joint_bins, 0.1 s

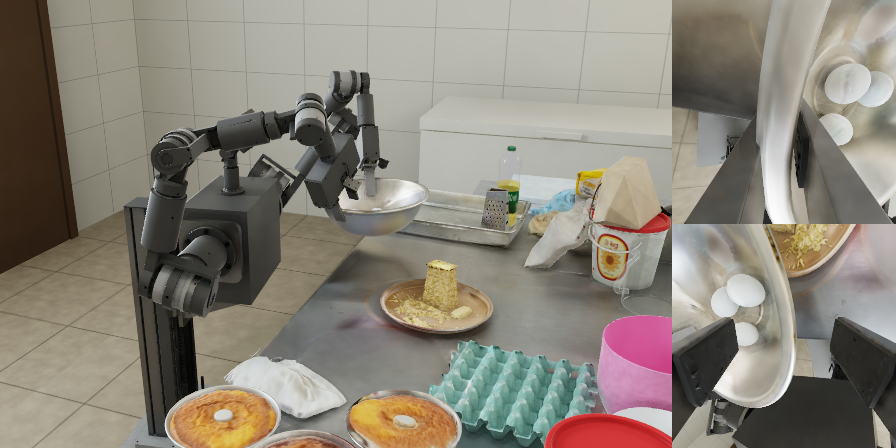R joints 74 92 96 62 28 89 29, 390 -113 283, 17 48 -86, -29 -81 -51, 63. L joints -55 73 5 -72 -143 90 -79, 411 138 244, 13 -42 -90, 22 -87 44, 8. Torso joints 377. Base. Head 0 44. Camera 658 -1647 806, -18 92 -34, 98 19 0

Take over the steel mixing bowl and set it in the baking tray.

128 127 128 124 127 132 129 190 128 128 128 128 128 128 128 0 128 128 128 128 128 128
